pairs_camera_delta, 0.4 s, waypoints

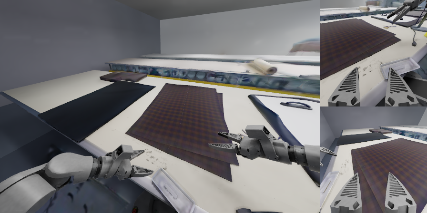R 313 185 503, -51 12 85, 77 -38 52, 105. L -74 300 490, 64 34 69, 51 49 -71, 110. Base. Camera 632, -2 -82 -57

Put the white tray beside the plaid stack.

R: position x=+3 y=+4 z=+4 rotation rx=-3.8 ry=-6.7 rz=-8.6 grip=-29 | L: position x=+33 y=+24 z=-10 rotation rx=-2.4 ry=+10.4 rz=+12.5 grip=-1 | base forward=+0 left=+0 turn_left=+0.0
